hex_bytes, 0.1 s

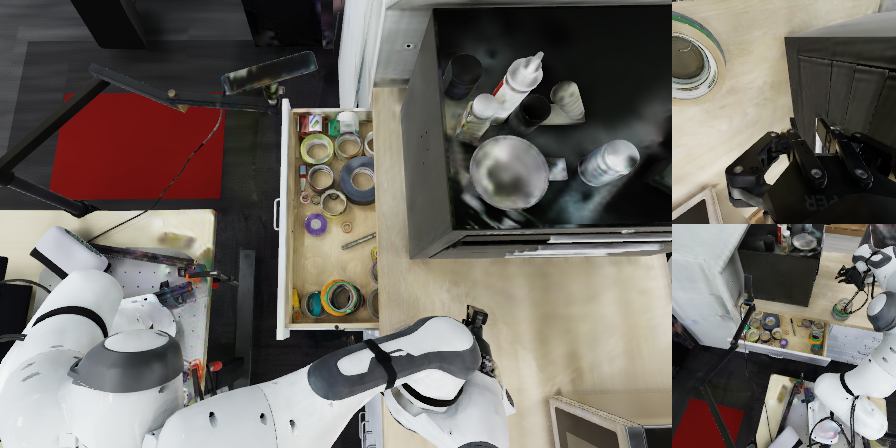R 282 849 -6, 28 80 54, 15 -59 79, 28. Camera 1091, 0 97 22, 100 0 0

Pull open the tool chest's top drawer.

79A8868037307AE853AA4
